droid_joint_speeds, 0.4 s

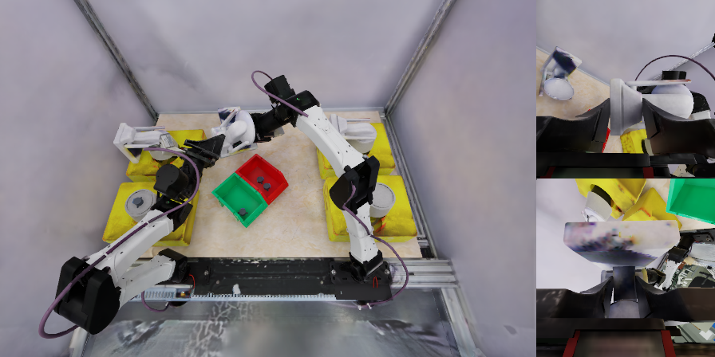R joints 33 125 133 -61 -44 102, 360 94 296, -1 82 -57, -82 -34 -47, 41. L joints -23 60 30 40 -7 -54, 344 152 301, 95 -27 18, -30 -52 80, 55. Camera -111 -23 857, 49 3 -87, 0 -100 -3

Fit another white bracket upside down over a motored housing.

[0.01, -0.01, -0.02, 0.01, 0.00, 0.01, 0.22, 0.00, 0.00, 0.00, 0.00, 0.00, 0.00, 0.83]
